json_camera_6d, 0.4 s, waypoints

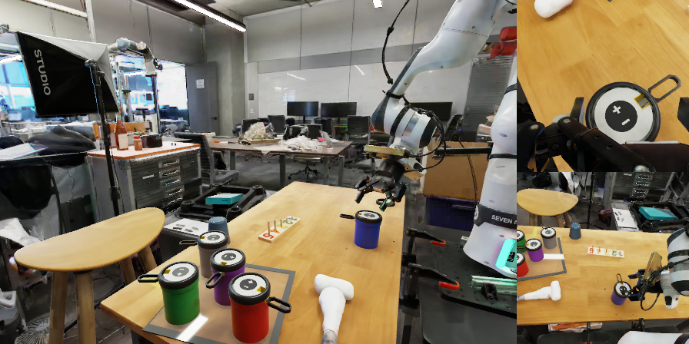R 345 108 827, -59 78 -20, -50 -16 85, 82. Camera 426, -1 -97 -23
{"arm": {"position": [0.345, 0.108, 0.827], "rotation": [-0.627, -0.607, -0.489, -0.504, -0.163, 0.848], "gripper": 0.082}}

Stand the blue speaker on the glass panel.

{"arm": {"position": [0.394, 0.109, 0.848], "rotation": [-0.621, -0.604, -0.500, -0.493, -0.195, 0.848], "gripper": 0.083}}
